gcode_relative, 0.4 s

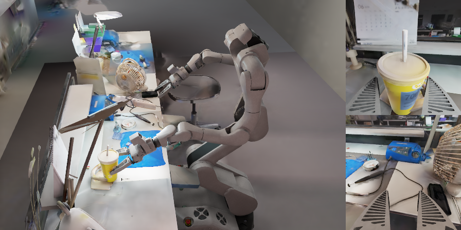R 412 -382 87, 80 14 -59, 17 -99 0, 75. L 695 292 96, 92 16 -35, 17 -99 0, 119. Camera 516 1569 1246, -8 -82 -56, -99 10 0

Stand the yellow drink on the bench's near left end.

T1 G91 G1 X-0.4 Y0.4 Z-0.3 A0.0 B-0.1 C0.1 S77.0
T2 G91 G1 X0.4 Y-0.6 Z-0.6 A0.0 B0.0 C0.0 S119.9
